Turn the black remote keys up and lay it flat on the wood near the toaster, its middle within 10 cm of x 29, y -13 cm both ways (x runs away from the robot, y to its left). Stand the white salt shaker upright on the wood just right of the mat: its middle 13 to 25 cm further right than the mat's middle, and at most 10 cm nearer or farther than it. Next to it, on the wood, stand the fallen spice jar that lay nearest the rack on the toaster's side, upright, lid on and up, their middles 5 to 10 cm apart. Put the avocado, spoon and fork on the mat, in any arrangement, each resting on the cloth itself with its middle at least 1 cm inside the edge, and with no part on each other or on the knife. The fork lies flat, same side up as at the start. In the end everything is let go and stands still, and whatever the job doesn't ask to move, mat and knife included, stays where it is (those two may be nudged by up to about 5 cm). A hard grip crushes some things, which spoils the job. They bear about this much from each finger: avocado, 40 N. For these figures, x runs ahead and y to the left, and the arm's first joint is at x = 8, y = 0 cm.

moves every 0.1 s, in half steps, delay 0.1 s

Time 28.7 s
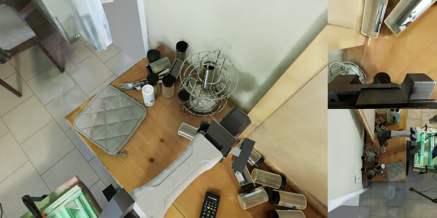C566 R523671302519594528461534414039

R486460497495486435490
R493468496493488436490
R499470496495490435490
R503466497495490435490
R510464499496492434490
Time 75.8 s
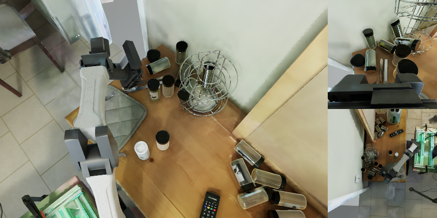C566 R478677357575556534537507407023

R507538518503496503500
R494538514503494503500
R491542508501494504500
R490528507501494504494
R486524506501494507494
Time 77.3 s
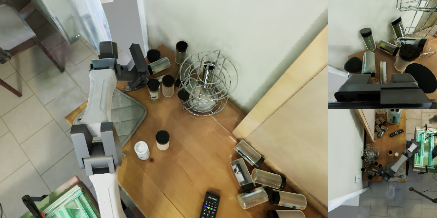C566 R483683360578552535536509407012

R484524496494494511500
R484524496494494511500
R484522496494494511488
R484522496494494511488
R484522496496494510500
R486522494494496508500
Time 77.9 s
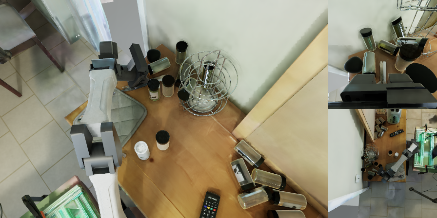C566 R482683361577552536536509407004

R486522494493496510500
R476508487493496510497
R465494481493496510497
R463476469493496510497
R466460457491496508497
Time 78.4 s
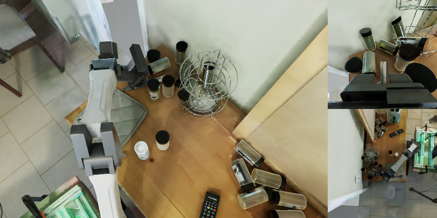C566 R482683360577553535536510407004

R466438457491496506497
R469416463
R482416476
R493420490508502497497
R501440493508502497497
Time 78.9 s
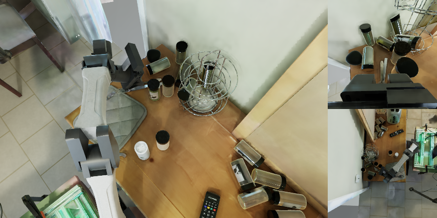C566 R477679355573560533538505407004

R503444494510502496497
R503442500511502494497
R503442503513502496497
R503444503513502496497
R503450506513502496497
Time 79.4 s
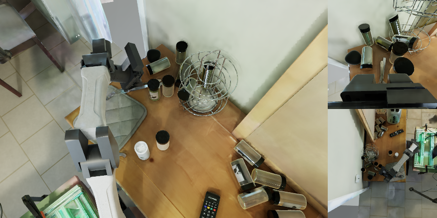C566 R477677354573561532537505407004

R504466504509502494497
R503488503503502494497
R501508499
R503516497
R501516499
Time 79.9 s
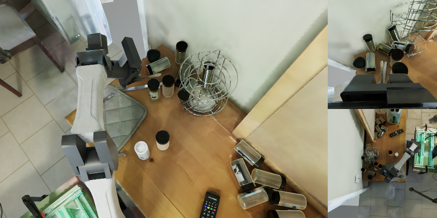C566 R477670355574557535537510407004

R501516499
R500516500
R500516500
R500516500
R501514501
R501514501
R500512500
R500506500
hold
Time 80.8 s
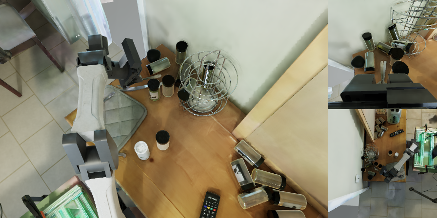C566 R477672354575557534536508407004

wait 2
R483490491503492500497
R468482484503484500497
R444470471504474499497
R424440471511466500497
R434428484520470503497
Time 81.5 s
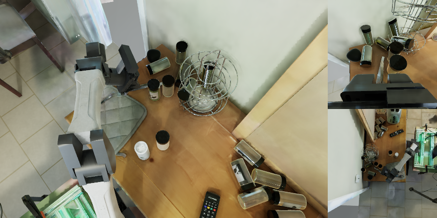C566 R473676349573558535542501409004

R434434481520466506497
R436454473517464506497
R451472476510470504497
R446484471507468507497
R439488470508464509497
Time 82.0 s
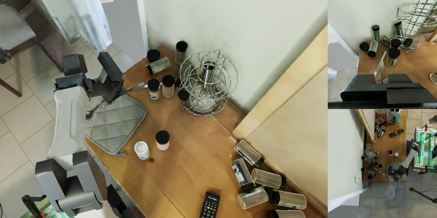C566 R463670341566556550558504419004

R449490466507468507497
R445490462507466507497
R444492466508466509497
R446498463508466509497
R449502466508468509497
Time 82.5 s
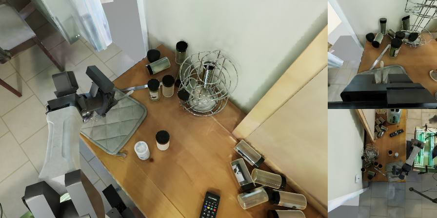C566 R456673332556558559570504429004

R455504477510472507497
R462502484510476507497
R465500490510480507497
R473490498510486507497
R480488503510490507497
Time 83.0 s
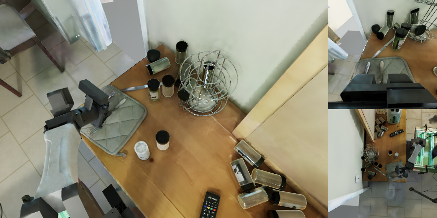C566 R450679324547559566580503440004

R484490507510492507497
R487498504510492507497
R487502501507492507497
R487496501507492507497
R487494504506494506497
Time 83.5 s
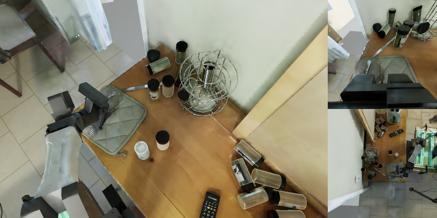C566 R450681325546558568581505441004

R487500501506494506497
R489500500504494504497
R490500499503494506522
R489500497501494504522
R490500496501494504520
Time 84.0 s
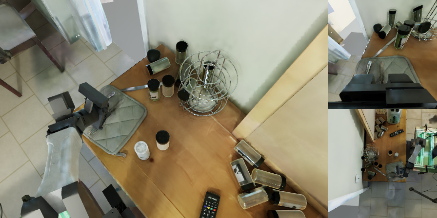C566 R450682325545557569581506442016

R490498499501494504500
R490498499501494504500
R492496497501494504500
R492496497501494504500
R492496497
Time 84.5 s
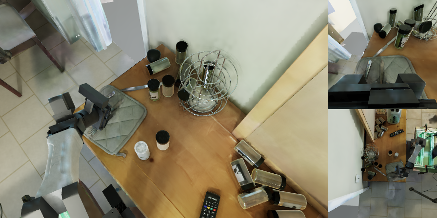C566 R449682325544557570582507443026

R494496500
hold
hold
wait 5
R507468504500500497500
R513436510499500496500
